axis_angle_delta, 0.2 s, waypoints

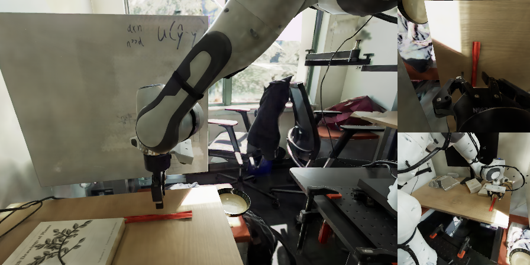R 657 -116 58, 0 1 -100, -11 99 1, 58. Camera 528 379 455, 2 -94 -33, -100 -2 -1

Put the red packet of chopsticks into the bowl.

position: 0.6 0.7 -0.6; rotation: -0.78 0.59 0.22 0.5
